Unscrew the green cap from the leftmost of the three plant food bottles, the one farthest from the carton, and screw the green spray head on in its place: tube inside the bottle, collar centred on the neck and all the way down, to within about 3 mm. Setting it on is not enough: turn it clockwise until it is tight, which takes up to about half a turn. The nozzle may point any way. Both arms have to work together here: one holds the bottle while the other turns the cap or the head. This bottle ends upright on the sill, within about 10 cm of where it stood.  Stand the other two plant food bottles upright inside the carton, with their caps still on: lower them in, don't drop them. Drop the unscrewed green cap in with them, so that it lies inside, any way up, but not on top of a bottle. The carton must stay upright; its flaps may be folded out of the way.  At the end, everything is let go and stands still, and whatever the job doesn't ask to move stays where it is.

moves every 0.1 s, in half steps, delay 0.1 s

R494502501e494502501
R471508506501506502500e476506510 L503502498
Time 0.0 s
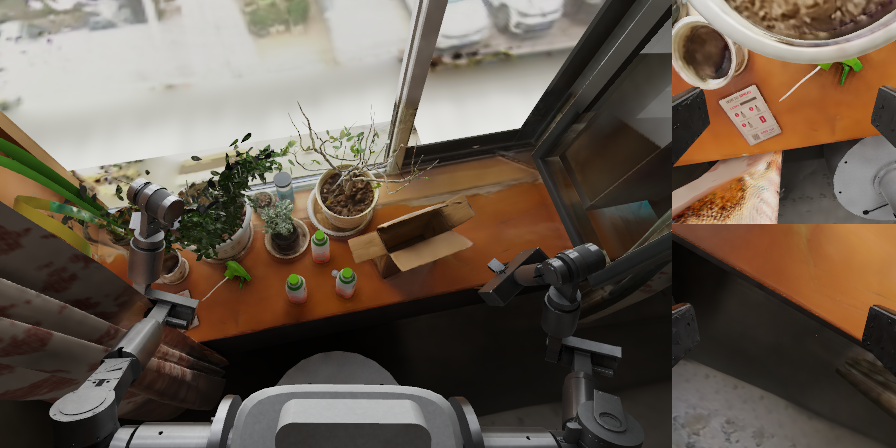C565 R614774330498597525576485563094e644761280 L400770351498600501600502500094e389750304

R444514508499514503500e455512515 L503502498
R419520508498520504500e433514521
R398522509500524504500e415518522
R382520505503526505500e400518520
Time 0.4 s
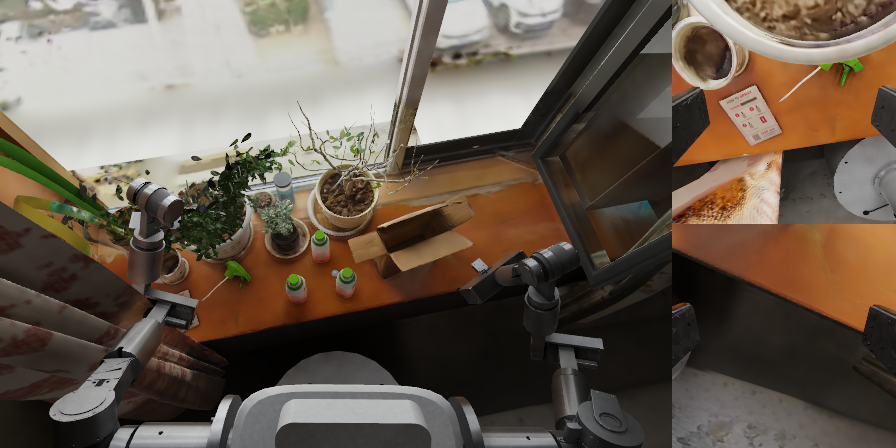C565 R599779330500597524585488551094e632764283 L400770351498600500600502500094e389749304

R368514501503528505500e390514518
R362506495506530506500e385508517
R357498489510530506500e381506510
R362490486513530506500e382500505
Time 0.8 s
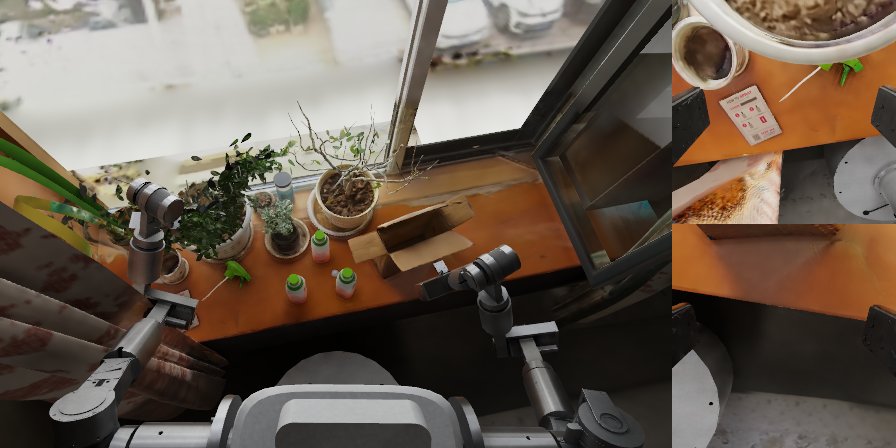C565 R571782329503596527595490528094e610766285 L400770351498600500600502500094e389749304

R364482483514526508500e386496500
R377476480515524510500e397492496
R396474480515522510500e412490492
R412474480514516508500e426488493
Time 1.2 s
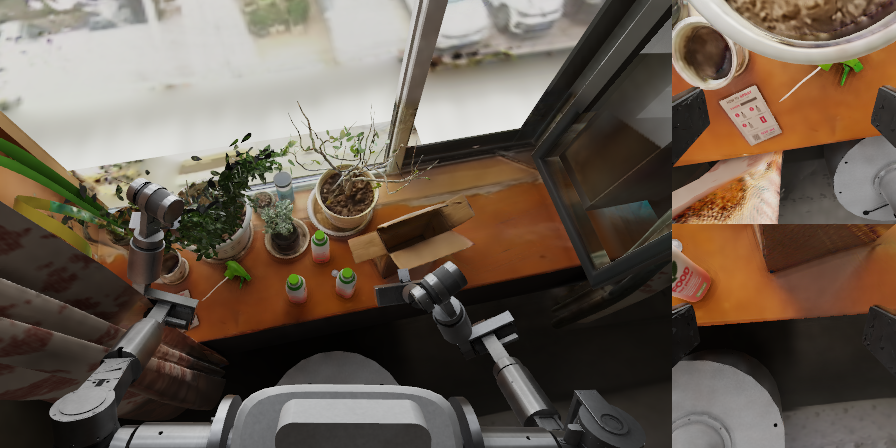C565 R549778325503594535599493509094e591766285 L400770351498600500600502500094e389749304

R433476484511512507500e445490493
R460484491508506505500e467494496
R483492499e486496499
R495496503
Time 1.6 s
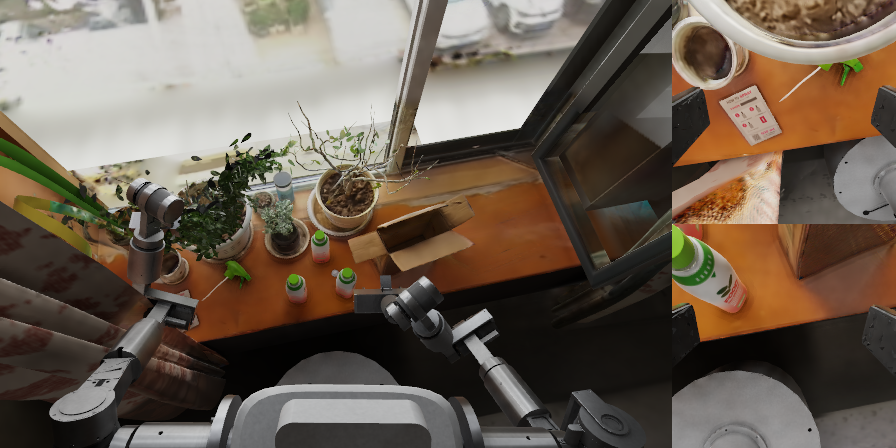C565 R537775321502591541600497501094e580764284 L400770351498600500600502500094e389749304

R497496502
R497496502
R497498502
R497498502
hold
R494500506500504500500e494496501
R478500518498512504500e479490503
R459498533497522506500e460480507
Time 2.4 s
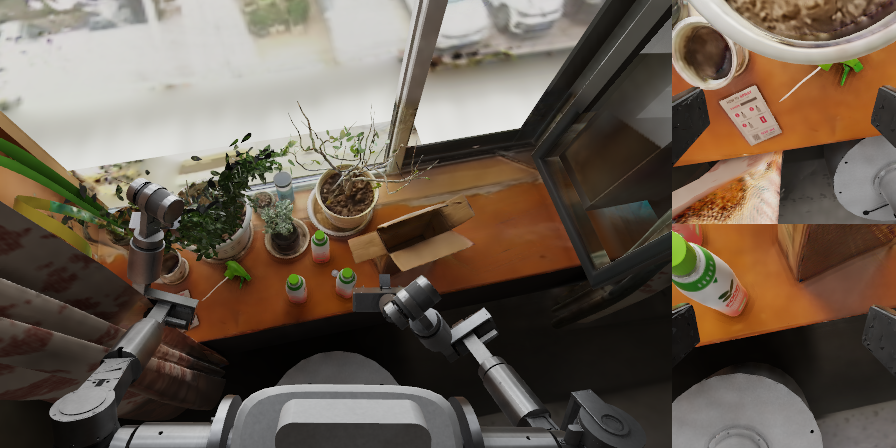C565 R535775323503591540600498497094e577762284 L400770351498600500600502500094e389749304

R444498542499530505500e444470508
R435500548499536503500e432464507
R434500546500536500500e429460505
R441502537502532499500e436462501
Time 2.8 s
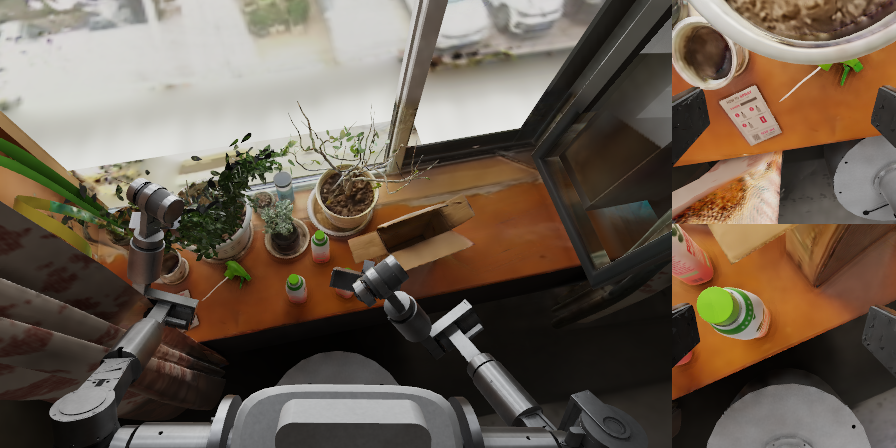C565 R523775333511592537595500470094e566756286 L400770351498600500600502500094e389749304

R447502529503528498500e443464499
R459502522503522498500e454472497
R477500512502512499500e473484497
R491498505e483498487
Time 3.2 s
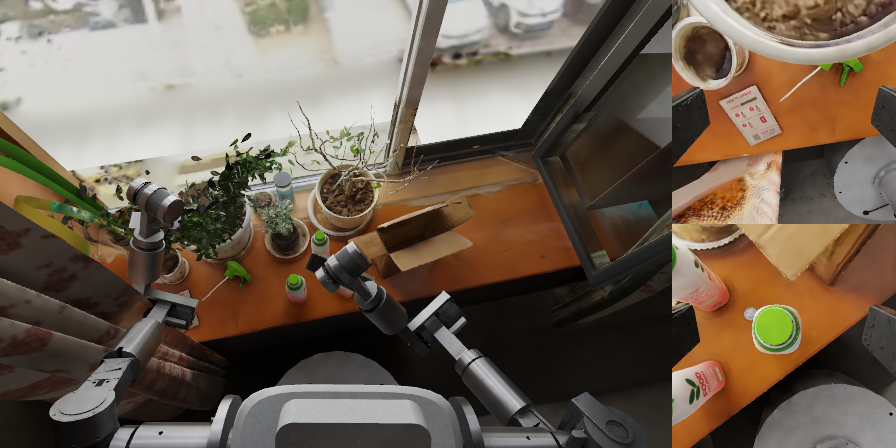C565 R515776338518591537590500455094e557750287 L400770351498600500600502500094e389749304

Re484506477
Re483510475
Re485510474
Re485510474
R500512500500500500460
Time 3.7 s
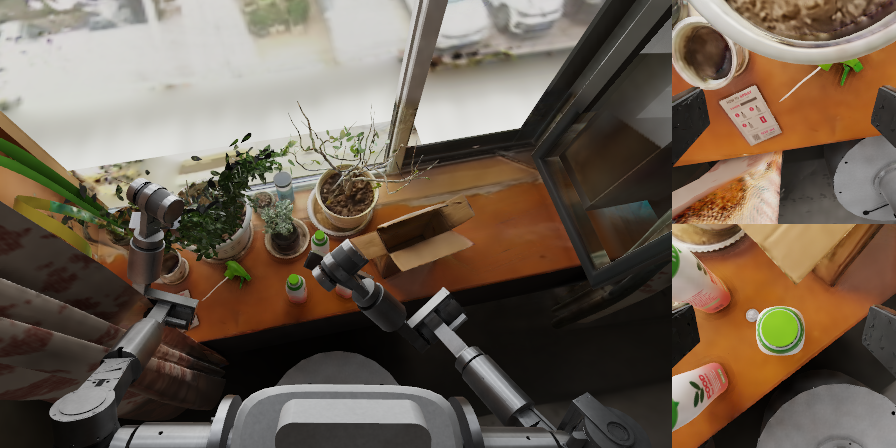C565 R514776338519591537589500455094e558749288 L400770351498600500600502500094e389749304

R501522502502500499460
R501522502500500500477
R500520500500500500493
R500520500e516502511
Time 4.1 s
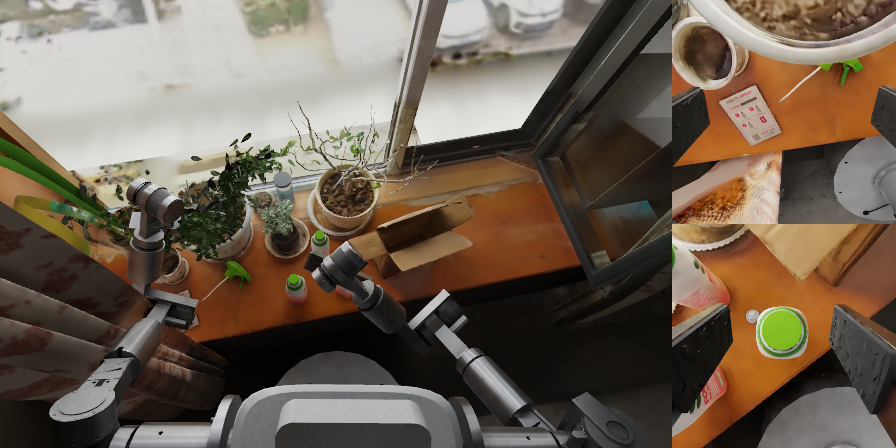C565 R514780339519591538589500455053e559751288 L400770351498600500600502500094e389749304

R500518500e518500515
R502512503
R501510502
R499512503
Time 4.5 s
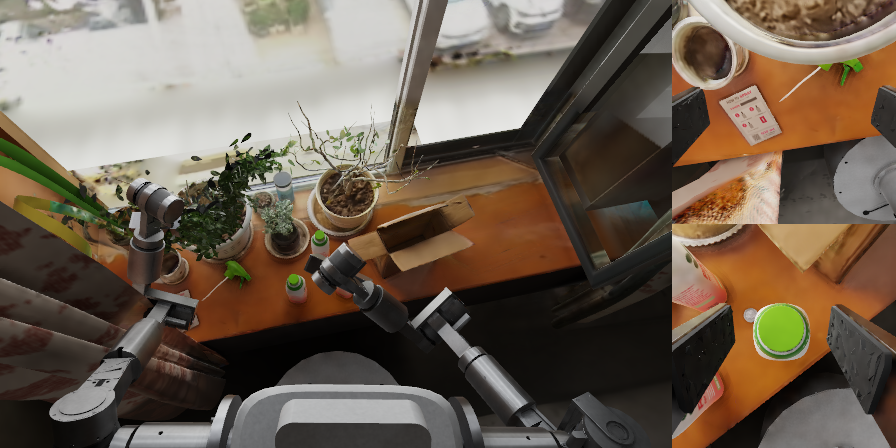C565 R514782339519591538589500455052e561751288 L400770351498600500600502500094e389749304

R500512500
R500510500
R500510500e512498512
R500508500e514496515
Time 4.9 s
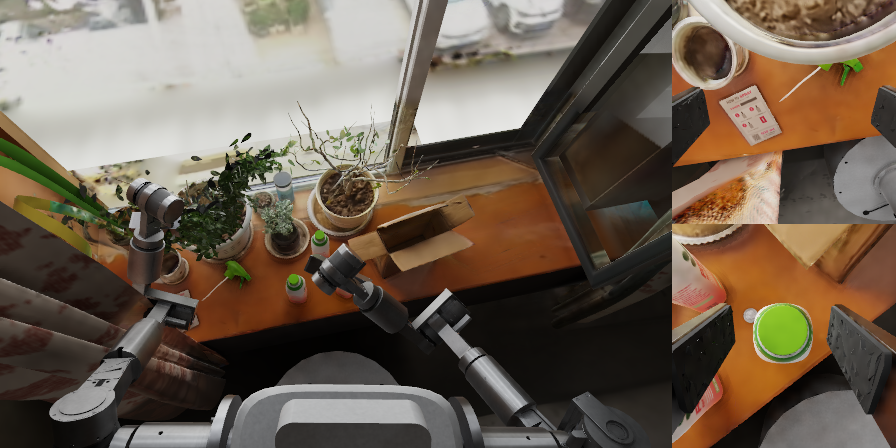C565 R514786338519591538589500455052e562752288 L400770351498600500600502500094e389749304

R502506503
R501508502
R500506500
R500506500
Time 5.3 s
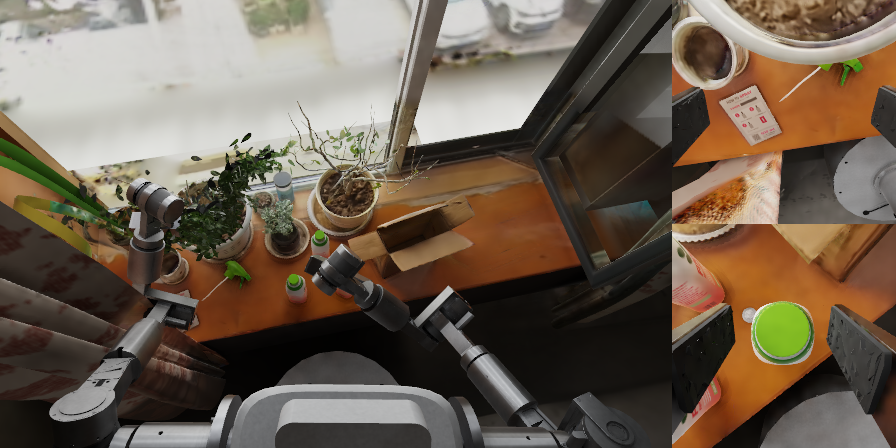C565 R514786339519591538589500455052e563752290 L400770351498600500600502500094e389749304

R501506502
R500504500
R500504500e509496511
R500504500e510496513
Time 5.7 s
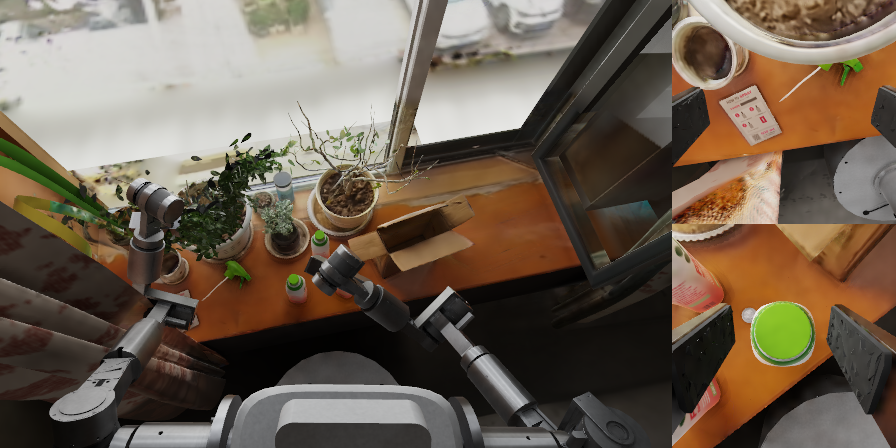C565 R514788338519591537589500455052e564752290 L400770351498600500600502500094e389749304

R500504500
R500506500
R501506502
R501504502
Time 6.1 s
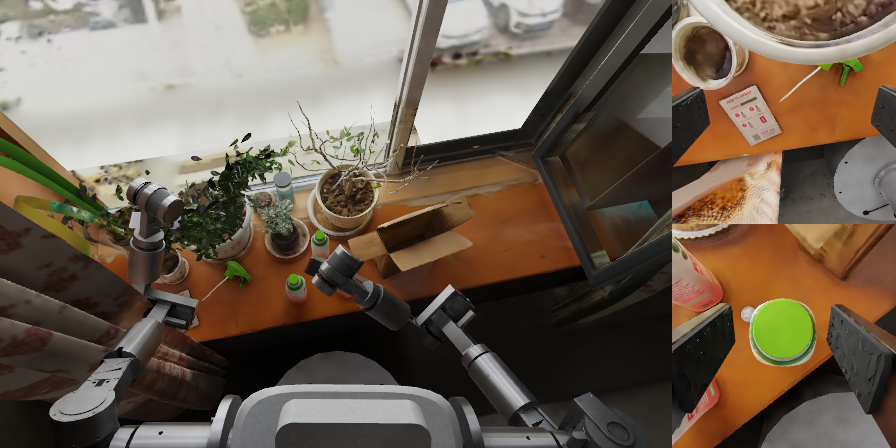C565 R514788339519591538589500455052e565752291 L400770351498600500600502500094e389749304

R500504500
R500504500
hold
hold
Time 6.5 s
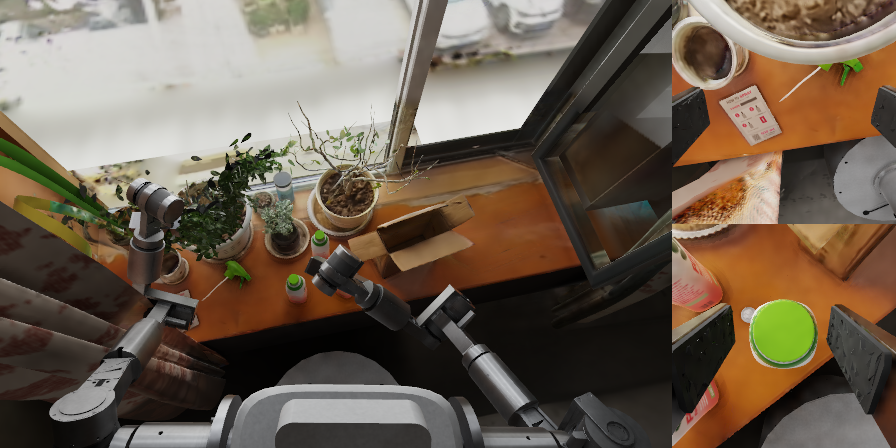C565 R514789339519591538589500455052e565752290 L400770351498600500600502500094e389749304

hold
hold
R500500500500500500460
R500500500500500500460
R500500500500500500467
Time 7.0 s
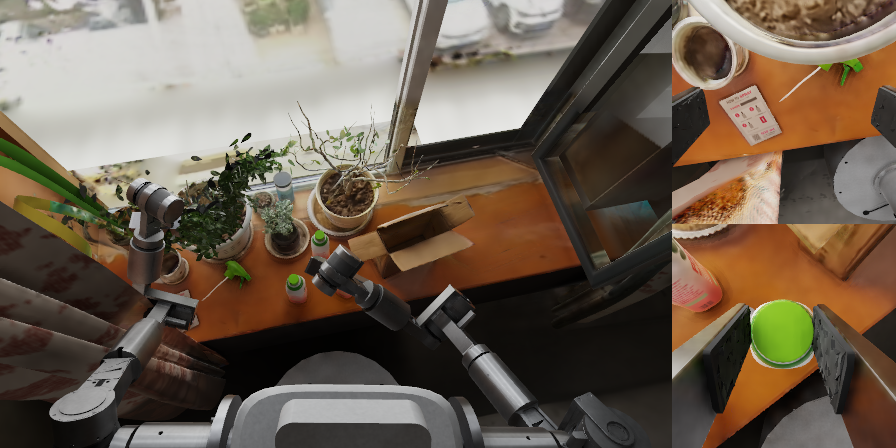C565 R514789339519591538589500455031e565752290 L400770351498600500600502500094e389749304

R500500500500500500471
R500500500500500500471
R500500500500500500471
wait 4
R502482496498496501490
R505464492496494505490
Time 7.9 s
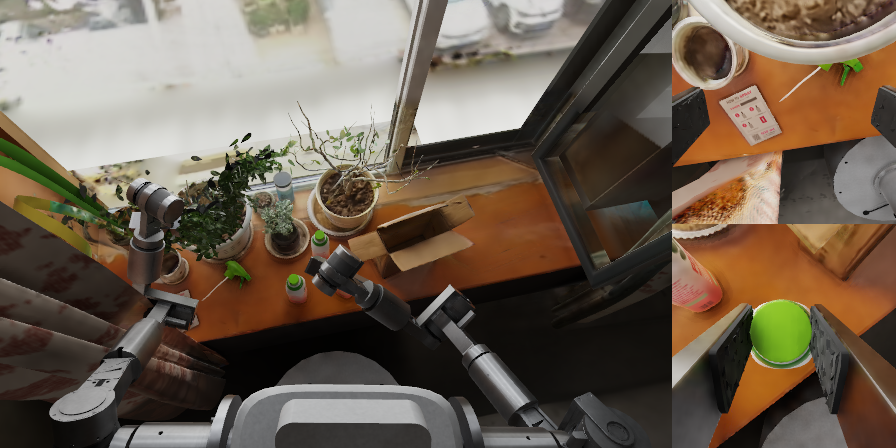C565 R515789339519591538590500455030e565752291 L400770351498600500600502500094e389749304

R516450484491484512490
R525442476487476517490
R535434481488474519490
R539430491491472519490
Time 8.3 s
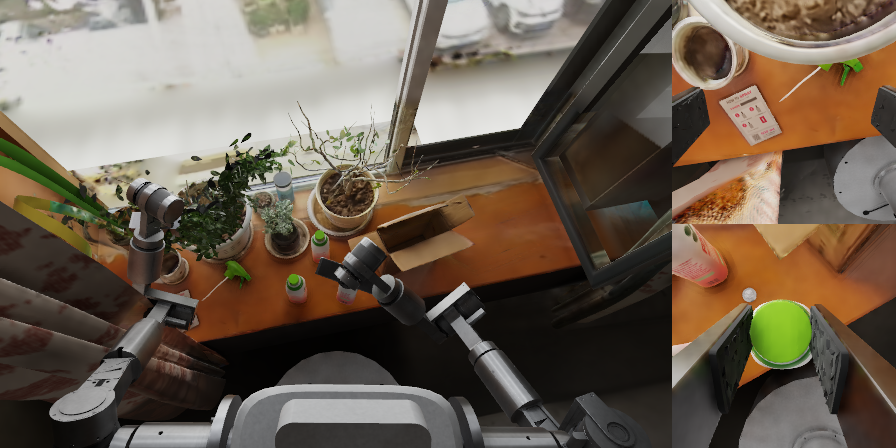C565 R518778334505595532595505468030e571752295 L400770351498600500600502500094e389749304

R545428501492470518490
R549424508494470517490
R555420514497470518490
R555416519498470520490
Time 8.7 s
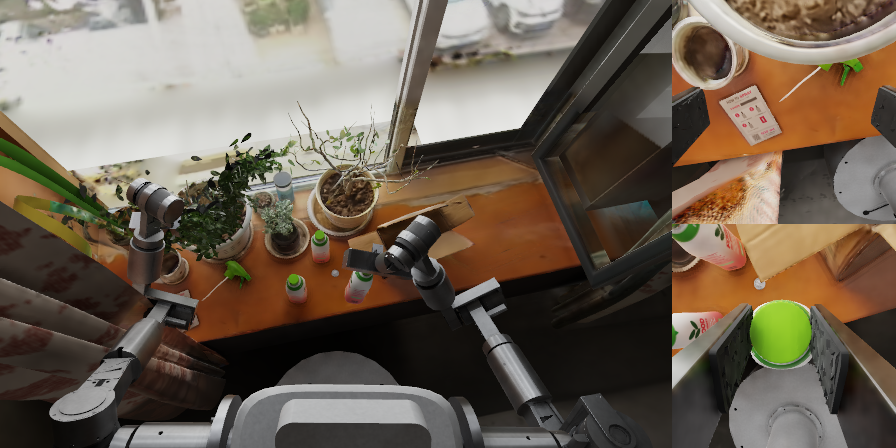C565 R529760335483595524598519494030e583748303 L400770351498600500600502500094e389749304

R555418523501472518490
R556420527504472519490
R552422532511472519490
R548430534517476518490
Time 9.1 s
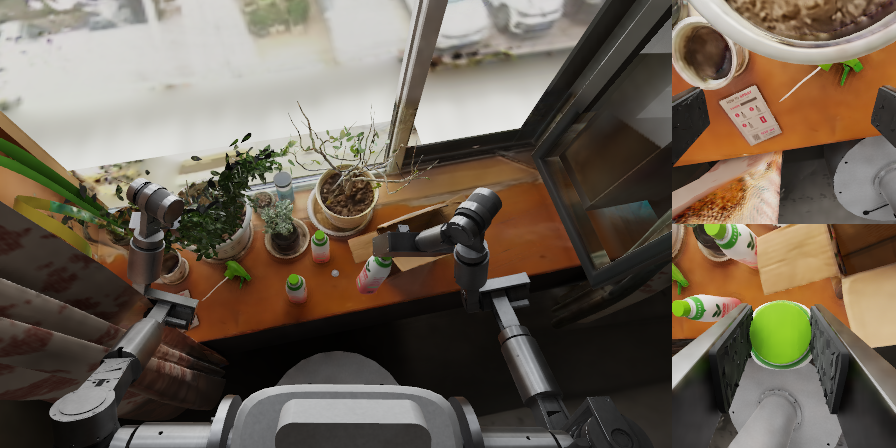C565 R541744341465591522593532516030e595742309 L400770351498600500600502500094e389749304

R540438537525482515490
R534448538530486515490
R527456538531488514490
R523460535531492514490
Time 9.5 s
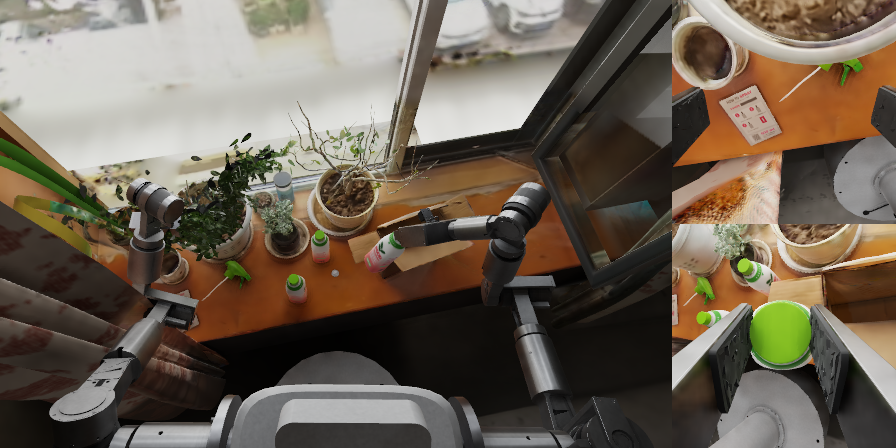C565 R548732349452581534586537535030e605741311 L400770351498600500600502500094e389749304

R514480520518496508490
R504496507
hold
hold
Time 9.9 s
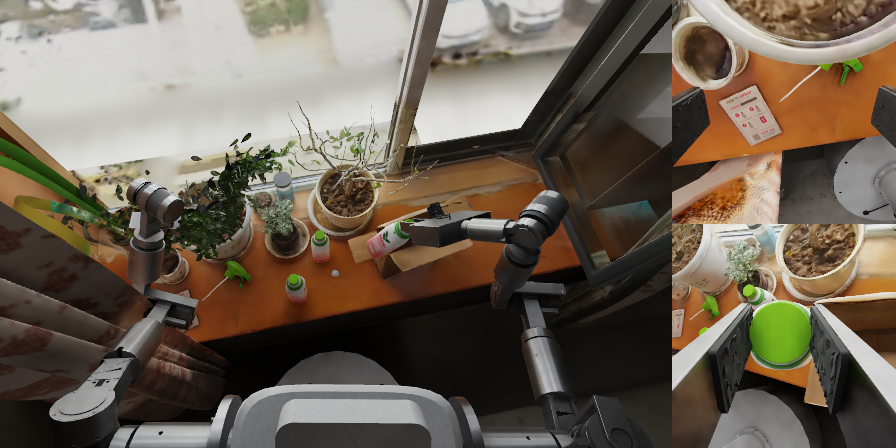C565 R550730351449576540584536539030e610742310 L400770351498600500600502500094e389750304

hold
R508500498504502495490 L508508493502506492500
R517500497510504489490 L519514489503510485500
R511500498508502493490 L514510492501506490500
R511502498508502493490 L512510493503508489500e479510484
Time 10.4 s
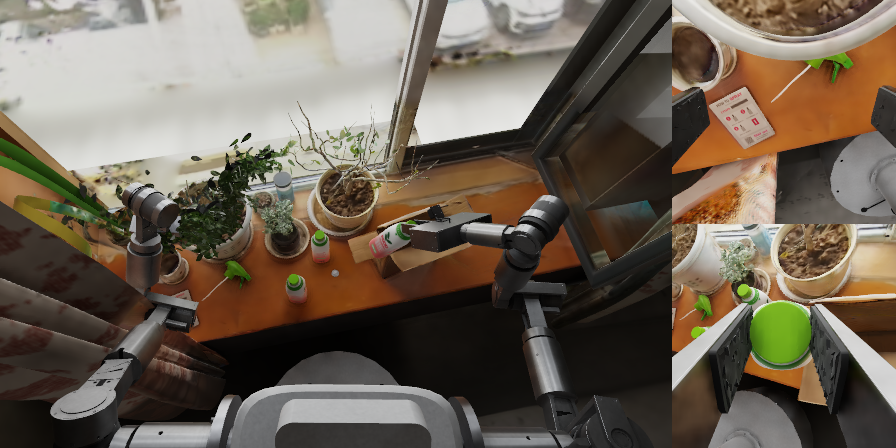C565 R551730350452576543586531541030e611742310 L402771349504600501600496496094e388752301

R518502499511504491490 L519514489504512484500e472514477
R521502499512504488490 L520516486504512484500
R515502498508504490490e497502499 L514512489502508487500
R517502501508504490490e496502498 L515512491502508487500
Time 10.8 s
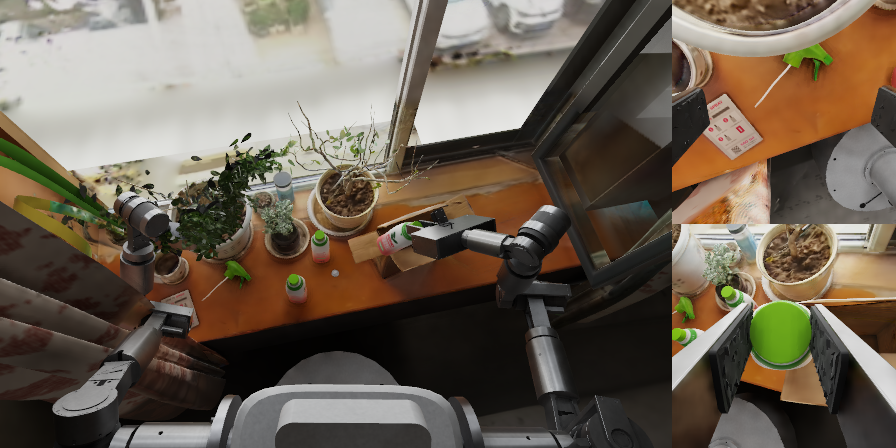C565 R555730350459576551589521540030e613742310 L406774347516599503598485488094e385755297

R518504503510504489490 L520514491504512484500e478514474
R521504504511504487490 L521516488504512484500e471516471
R516504504507504489490 L514512489503510489500
R517506509506504490490 L515512491505510488500
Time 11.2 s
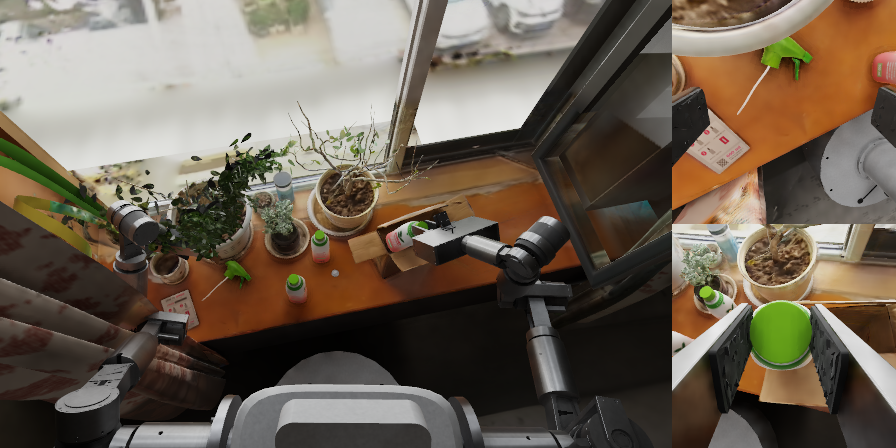C565 R558731351467575556591511539030e615742310 L410777345527596504594475479094e382759292

R521510511506504487490 L520514491506512483500
R523512512508504486490 L521516488506512483500
R517508509506504490490e500506496 L515512491503508489500
R506514510504502495490e494516490 L517512493505508488500
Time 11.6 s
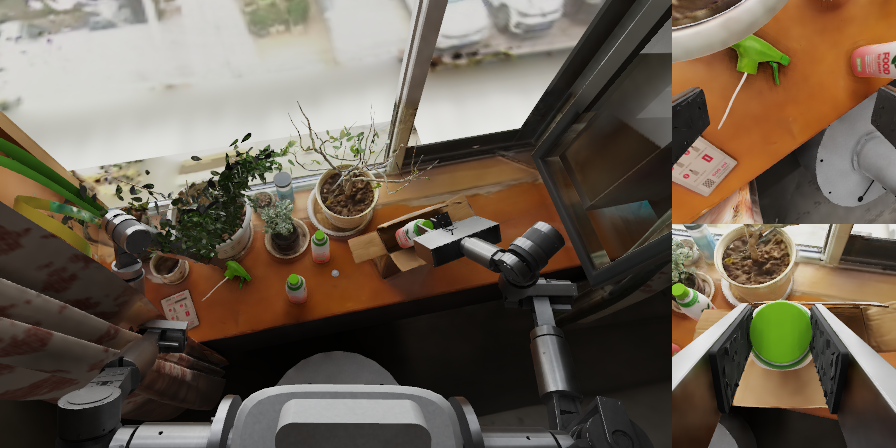C565 R563733353476575561593501536030e617742310 L415780343538593505589466470094e382762286

R500522512 L520514491508510486500
R500526512 L521514488508510486500
R500524512 L520512491506510487500
R502524511 L519514493506510487500
